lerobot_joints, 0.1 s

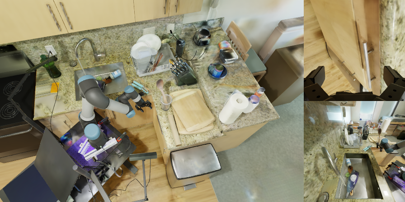R joints -200 -72 132 -171 -119 -64, 478 -156 8, 14 -57 -81, 58 -61 53, 85. Camera -133 -725 1592, 39 32 -86, 64 -77 0
{"j1.pos": -199.6, "j2.pos": -71.9, "j3.pos": 131.6, "j4.pos": -171.5, "j5.pos": -119.4, "j6.pos": -63.9, "grip.pos": 100}

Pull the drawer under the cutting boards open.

{"j1.pos": -199.0, "j2.pos": -66.9, "j3.pos": 134.6, "j4.pos": -181.1, "j5.pos": -122.8, "j6.pos": -72.5, "grip.pos": 100}
